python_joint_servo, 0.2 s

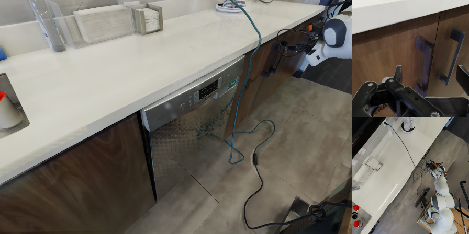R joints -42 55 -12 -92 148 137 30, 526 -617 -63, 80 -47 -37, -51 -86 1, 76. Camera 237 490 296, 55 -48 -68, -66 -75 1
arm.servo_j([-0.741, 0.958, -0.213, -1.603, 2.577, 2.396, 0.522])
arm.gripper.move(0.076)

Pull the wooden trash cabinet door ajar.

arm.servo_j([-0.754, 1.109, -0.211, -1.365, 2.501, 2.456, 0.630])
arm.gripper.move(0.066)
